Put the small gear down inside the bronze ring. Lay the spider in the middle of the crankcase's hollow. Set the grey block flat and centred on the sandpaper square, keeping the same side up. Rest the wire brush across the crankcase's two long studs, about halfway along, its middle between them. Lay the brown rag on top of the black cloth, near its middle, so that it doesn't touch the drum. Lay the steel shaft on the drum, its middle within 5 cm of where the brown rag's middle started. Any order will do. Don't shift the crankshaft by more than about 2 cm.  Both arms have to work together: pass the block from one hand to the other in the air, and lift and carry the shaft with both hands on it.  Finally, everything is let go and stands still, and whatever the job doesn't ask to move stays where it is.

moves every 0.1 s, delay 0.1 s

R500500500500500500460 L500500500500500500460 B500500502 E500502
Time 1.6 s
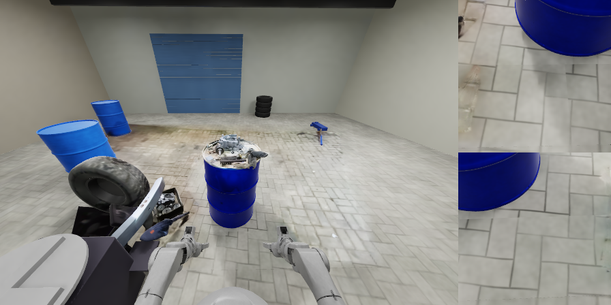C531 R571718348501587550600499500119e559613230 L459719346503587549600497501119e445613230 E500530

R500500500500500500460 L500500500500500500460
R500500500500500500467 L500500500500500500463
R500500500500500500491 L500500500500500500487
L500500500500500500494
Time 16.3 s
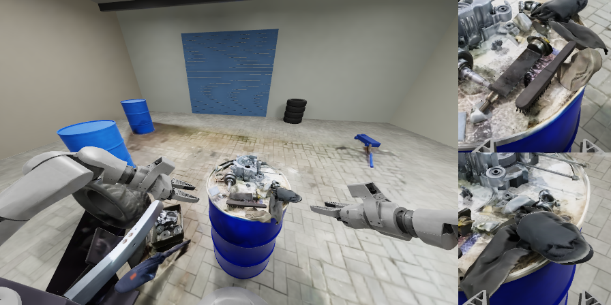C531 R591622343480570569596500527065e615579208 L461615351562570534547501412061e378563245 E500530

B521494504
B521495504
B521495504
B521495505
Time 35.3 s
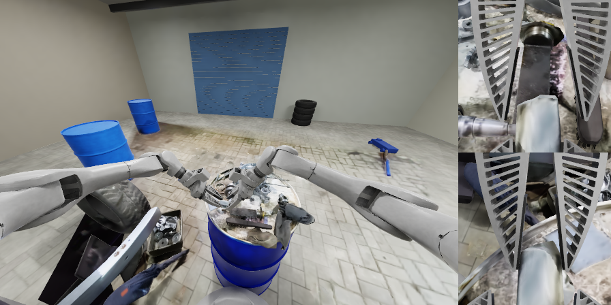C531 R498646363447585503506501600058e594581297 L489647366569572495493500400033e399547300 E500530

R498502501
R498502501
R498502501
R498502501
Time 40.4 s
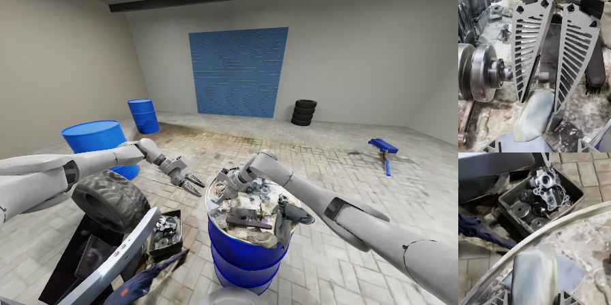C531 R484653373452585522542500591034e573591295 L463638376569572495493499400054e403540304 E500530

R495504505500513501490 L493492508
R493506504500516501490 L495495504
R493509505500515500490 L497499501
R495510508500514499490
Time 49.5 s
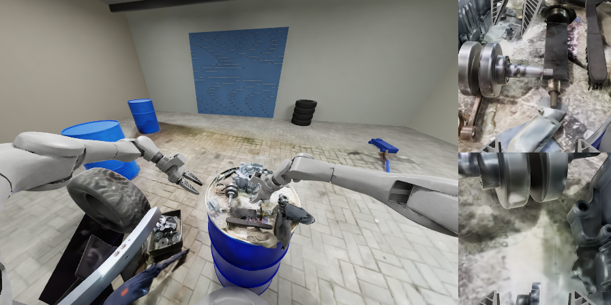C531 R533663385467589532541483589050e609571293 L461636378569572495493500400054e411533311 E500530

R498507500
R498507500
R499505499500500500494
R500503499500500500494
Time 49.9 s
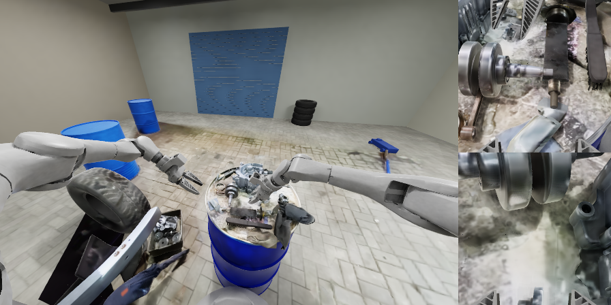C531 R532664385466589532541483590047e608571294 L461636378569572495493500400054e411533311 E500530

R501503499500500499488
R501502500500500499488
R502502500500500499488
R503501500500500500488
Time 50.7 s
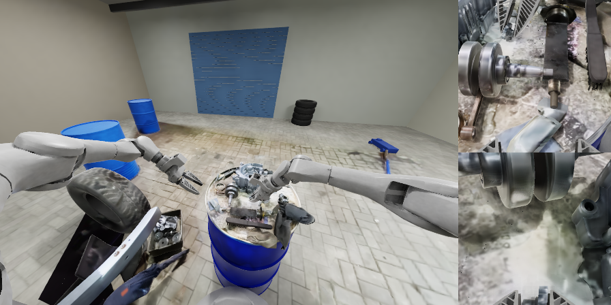C531 R532665385467589532541483590019e608572293 L461636378569572495493500400054e411533311 E500530

R501500500500500500494
R501500500500500500494
R500494500500500500494
R500488500500500500504
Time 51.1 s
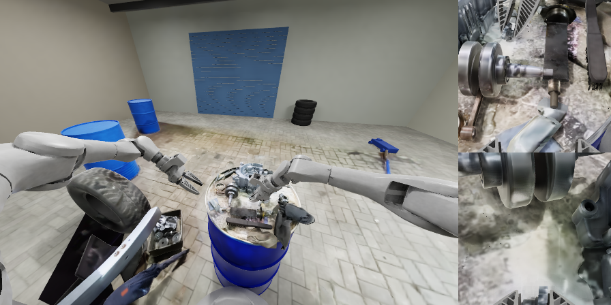C531 R532665385467589532541483590018e608571294 L461636378569572495493500400054e411533311 E500530

R500484500
R499482501
R499481501
R499482501
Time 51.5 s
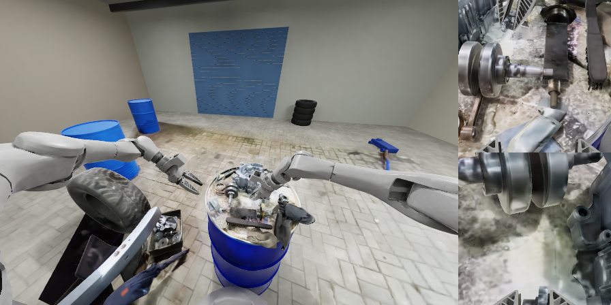C531 R533660385467589532541483590018e609569294 L461636378569572495493500400054e411533311 E500530

R499482501
R499487501
R499486501
R498484501
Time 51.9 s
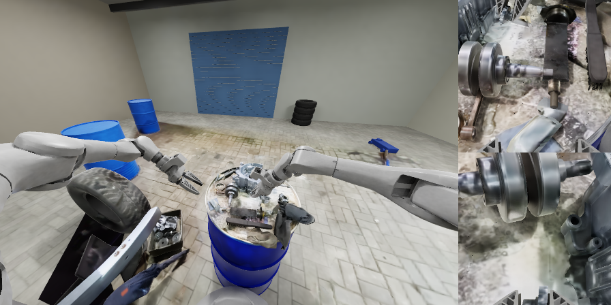C531 R533655385467589532541483590018e610567295 L461636378569572495493500400054e411533311 E500530

R498481502
R499482501
R499482501
R499482501
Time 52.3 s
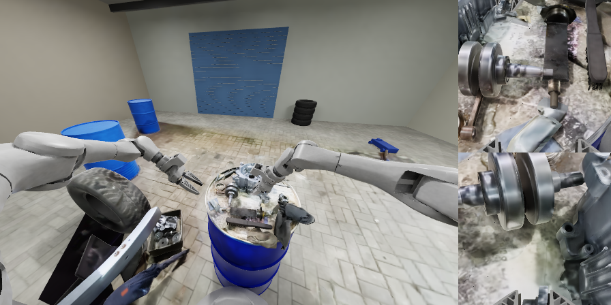C531 R533649385467589532541483590018e610565296 L461636378569572495493500400054e411533311 E500530

R499481501
R499486500
R499493501
R499497500
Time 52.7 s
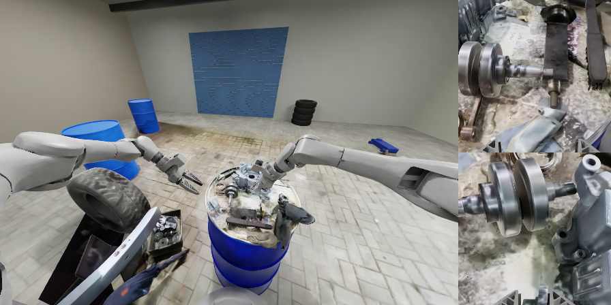C531 R533645385467589532541483590018e611563296 L461636378569572495493500400054e411533311 E500530

R498497500
R498497500
R499497500
R499498500
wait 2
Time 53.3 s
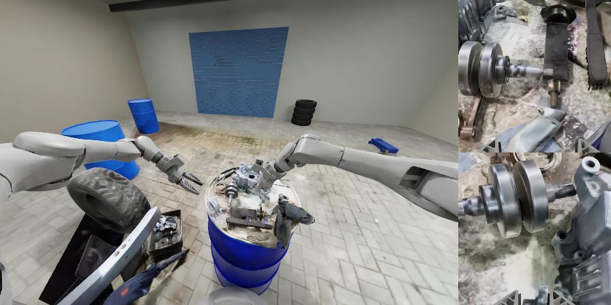C531 R532644385467589532541483590018e610564297 L461636378569572495493500400054e411533311 E500530

R497498505e497501502
R489493517503500501500e490505507
R479487534507500502500e480511512
R468485544508501503500e469517516
R457483548508502504500e458521519
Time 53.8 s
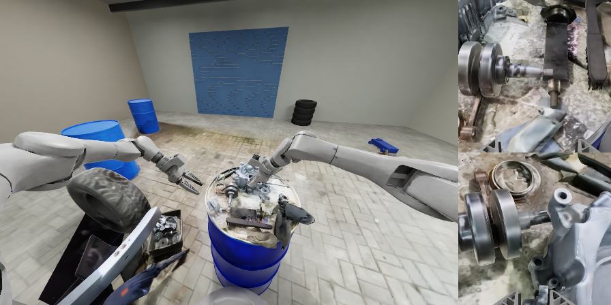C531 R525637399465585540543476587018e602567301 L461636378569572495493500400054e411533311 E500530

R452483548507503506500e449524517
R450488543505504508500e442526513
R450498534502506509500e437526508
R451510522498507509500e434524502
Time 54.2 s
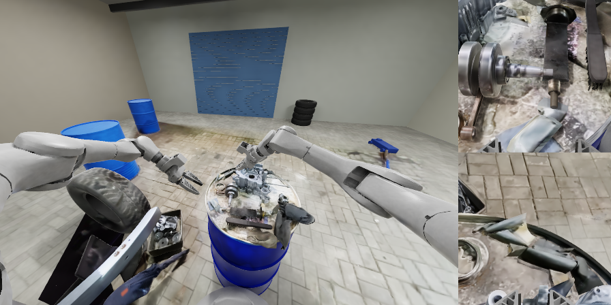C531 R511629418461577551550471582018e584574306 L461636378569572495493500400054e411533311 E500530

R454524510494508509500e434520497
R456536496491508509500e437517491
R459545484488507508500e442513487
R461549474487505507500e449509486
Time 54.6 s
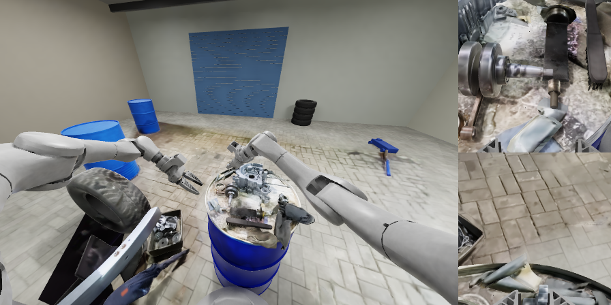C531 R496636424459576551563483576018e560581305 L461636378569572495493500400054e411533311 E500530

R464547469488503505500e459506486
R471539470490502504500e470504488
R481525479494501502500e482502492
R491512489497500500500e492501496
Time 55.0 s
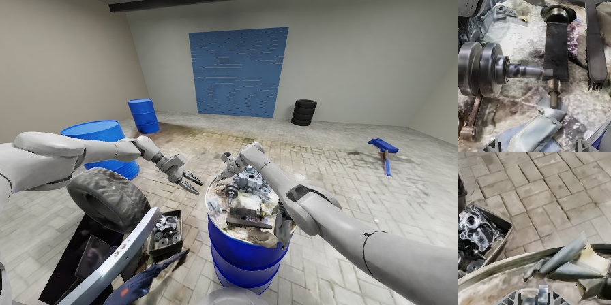C531 R484651415456579542568499574018e545583301 L461636378569572495493500400054e411533311 E500530

R499505497
R501502500
hold
hold
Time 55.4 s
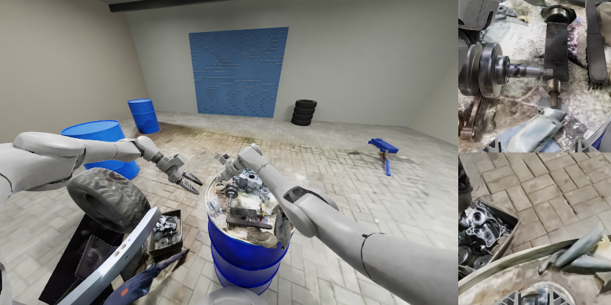C531 R483653413456580540568500574018e543583300 L461636378569572495493500400054e411533311 E500530

hold
hold
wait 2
R500506500
R500512500
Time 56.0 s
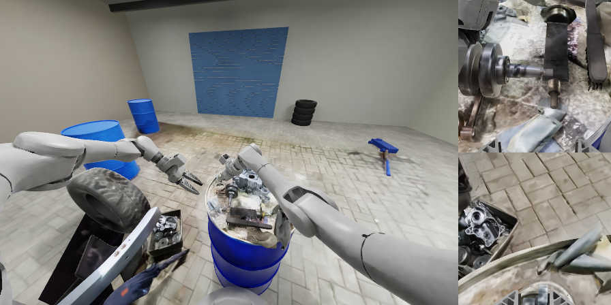C531 R483653413456580540568500574018e543583300 L461636378569572495493500400054e411533311 E500530

R501515500
R500517499
R500518499
R499514498
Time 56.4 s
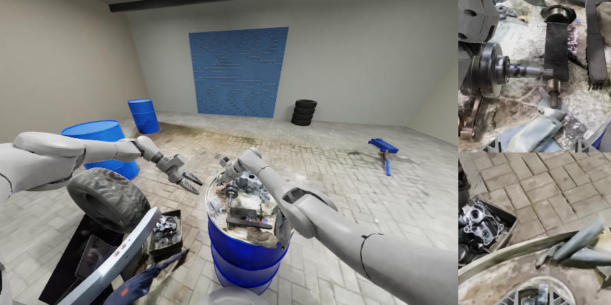C531 R484658413456580541568500574018e543583300 L461636378569572495493500400054e411533311 E500530

R499509498
R499507499
R499507499
R499507499
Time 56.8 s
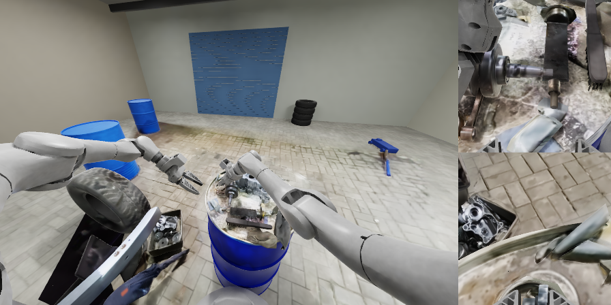C531 R484662413456580541568499574018e542583300 L461636378569572495493500400054e411533311 E500530

R499505499500500501514
R499503499500500501514
R500502499500500500510
R500502499
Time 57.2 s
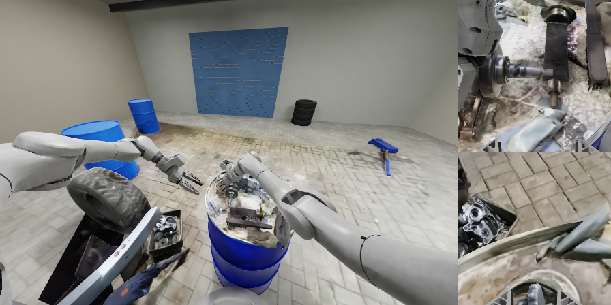C531 R483662413456580541567500574031e542583299 L461636378569572495493500400054e411533311 E500530

R500502498
R500502499
hold
R500495499
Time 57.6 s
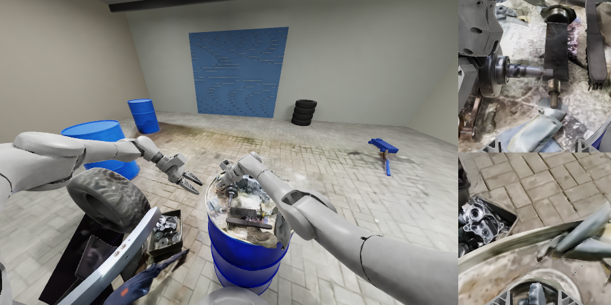C531 R484663413456580541568500574031e542583299 L461636378569572495493500400054e411533311 E500530

R499487500
R500486499
R500486498
R500484499
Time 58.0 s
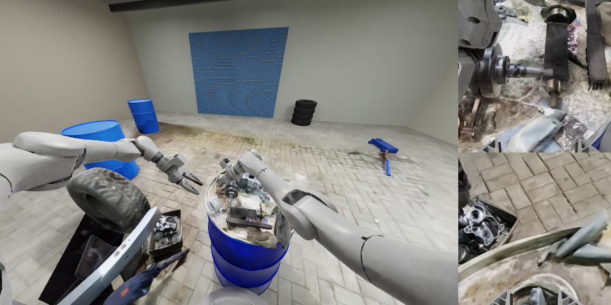C531 R483658413456580541568500574031e543583300 L461636378569572495493500400054e411533311 E500530

R501484500
R501484501
R501490501
R501489501500500500525
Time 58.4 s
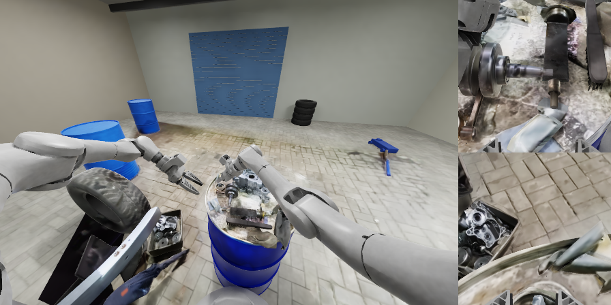C531 R483653413456580541568500574031e544583300 L461636378569572495493500400054e411533311 E500530

R501487500500500500525
R501484500500500500513
R501484500
R501484501
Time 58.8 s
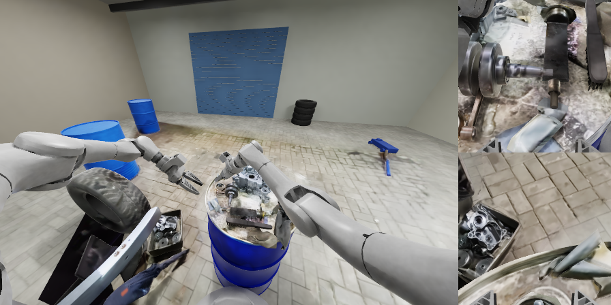C531 R483648413455580540568501574054e544582301 L461636378569572495493500400054e411533311 E500530

R501484501
R501483500
R501489500
R501495501
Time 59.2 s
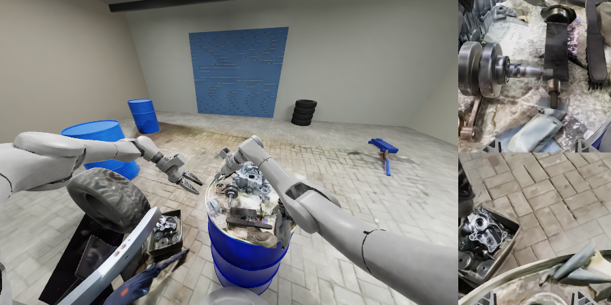C531 R483642413455580541568501574054e545581302 L461636378569572495493500400054e411533311 E500530

hold
hold
hold
hold
hold
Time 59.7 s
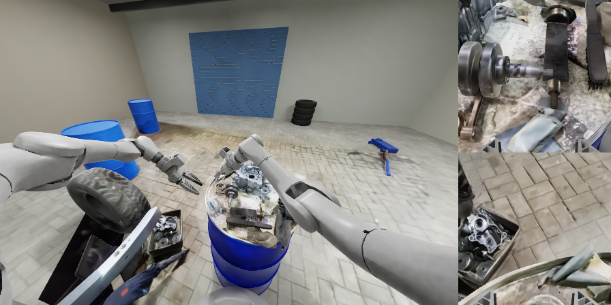C531 R483642413455580541568500574054e545581303 L461636378569572495493500400054e411533311 E500530

R502499501e501500501
R507497504501500499500e507500502
R516493510503500498500e515500505
R525489516505500497500e523499507
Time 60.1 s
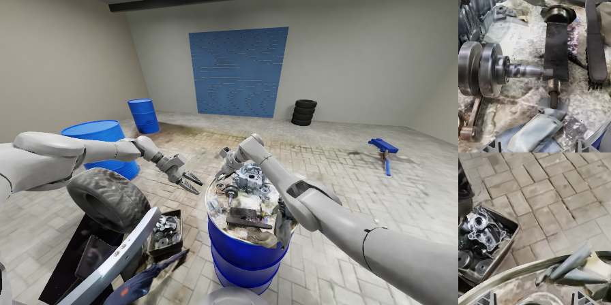C531 R486641414456580541567499574054e549581304 L461636378569572495493500400054e411533311 E500530

R533486519506500496500e530498508
R540483521507500496500e536496509
R546482521507500495500e542493509
R552484517506500494500e548490508
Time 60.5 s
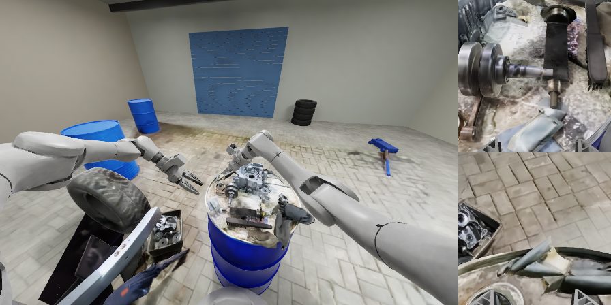C531 R497637419459579546566491574054e559580306 L461636378569572495493500400054e411533311 E500530

R558486514505501494500e552487505
R564488509503502495500e555484502
R569491503502503495500e557481497
R572494497501504495500e558479492
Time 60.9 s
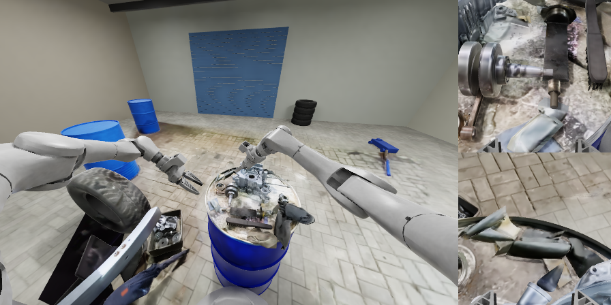C531 R522635420466581548566484573054e582574307 L461636378569572495493500400054e411533311 E500530

R574498489499505495500e557477487
R575499483497506496500e555475483
R574500477496508498500e552475478
R572501472496509499500e549475473
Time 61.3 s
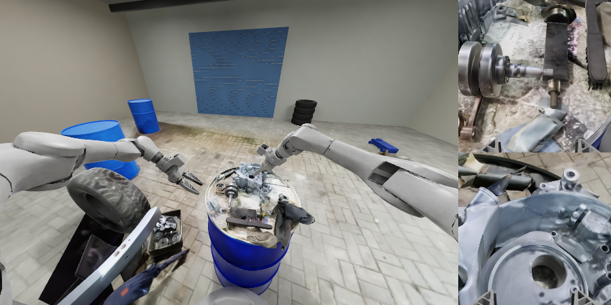C531 R546637412473585545570485570054e601566302 L461636378569572495493500400054e411533311 E500530

R568503468495510500500e544476470
R561502466494511501500e538478469
R553501466495512502500e532480469
R544500467496511503500e527483469
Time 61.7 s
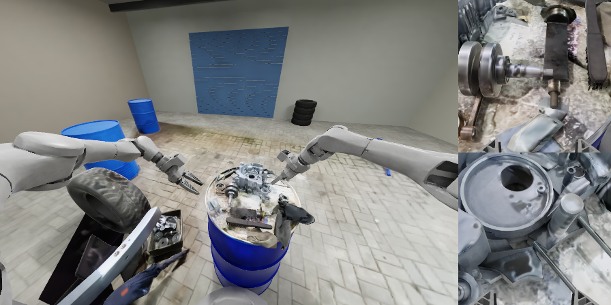C531 R573641395478589539580493559054e619557289 L461636378569572495493500400054e411533311 E500530

R537500470496510503500e521486472
R529500476497508503500e515489477
R520499483498506502500e510492483
R511498491499504501500e506495491
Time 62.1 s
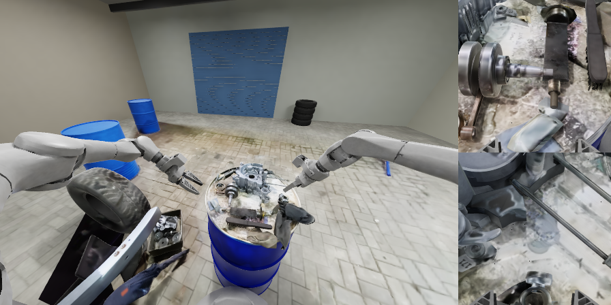C531 R585642383479591536587500550055e626552280 L461636378569572495493500400054e411533311 E500530

R504497498e502498497
R500498501
R499498502
R499499501
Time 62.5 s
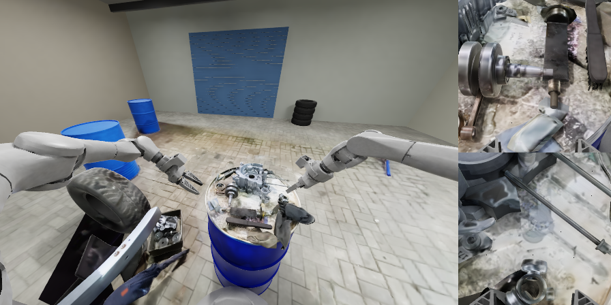C531 R586641383480591536587500549055e627551279 L461636378569572495493500400054e411533311 E500530

hold
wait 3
R498505503
R497510505500502500500
R497514506
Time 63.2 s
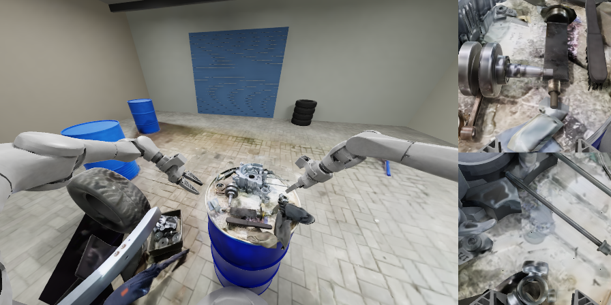C531 R585643384480591537588500548055e627552279 L461636378569572495493500400054e411533311 E500530

R496515505500502500500
R497516505
R496516504500502500500
R497516505
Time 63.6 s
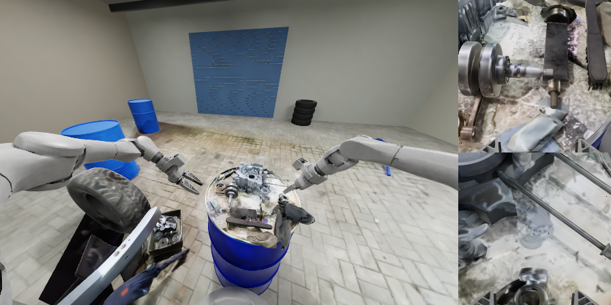C531 R584647386481591537589500546055e625554281 L461636378569572495493500400054e411533311 E500530

R497514503500502501500
R498514504
R497515504499502500500
R497516504499502499500
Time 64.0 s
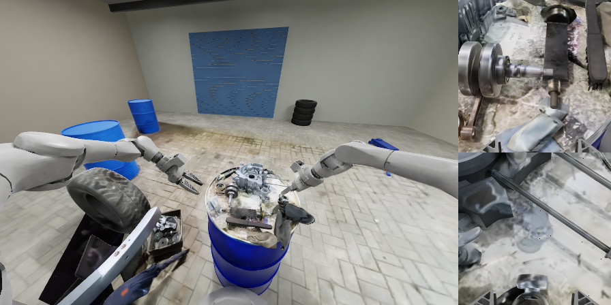C531 R583653388482591538590500543055e623557283 L461636378569572495493500400054e411533311 E500530

R496516504500502500500
R496516504500502500500
R497516504500502500500
R496516505500502500500
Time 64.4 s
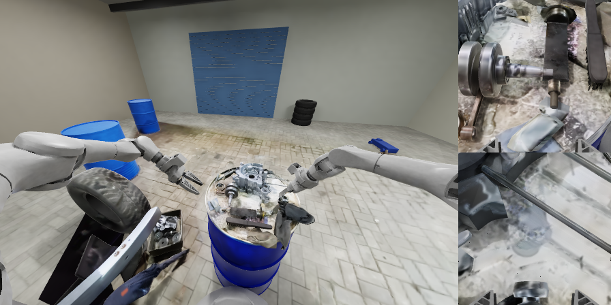C531 R582658391483591539592500540055e621560285 L461636378569572495493500400054e411533311 E500530

R497514503
R496514503500502500500
R497515504
R497512503
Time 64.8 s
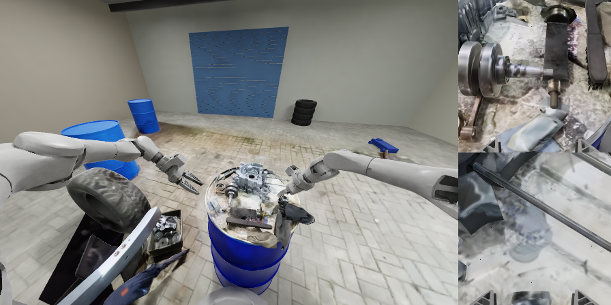C531 R580663392484591539593500538055e619562286 L461636378569572495493500400054e411533311 E500530

R499509502
R499507501
R499506500499500500492
R499503499499500500492
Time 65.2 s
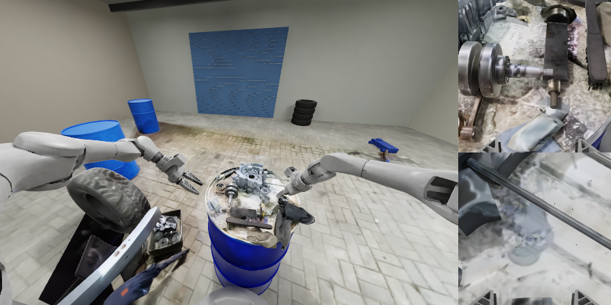C531 R580665393484591539593500537053e618563287 L461636378569572495493500400054e411533311 E500530

R499502498500500500484
R500502498500500500484
R501502499500500500484
R500501500500500500484
